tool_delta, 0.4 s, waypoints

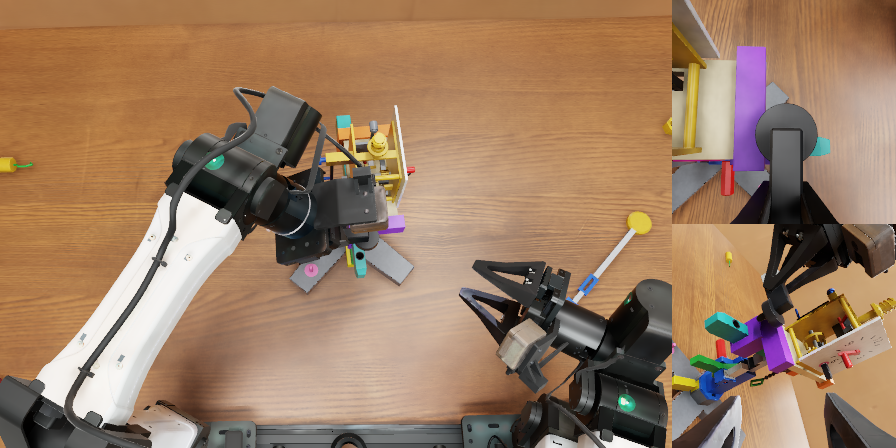R 171 666 166, -87 8 48, 21 -83 52, 44. L 6 668 225, 52 85 1, 9 -4 -100, 14. Camera 913, 0 94 34, 100 0 0

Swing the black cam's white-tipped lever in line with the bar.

R501500500501500500501 L490503508499496499486
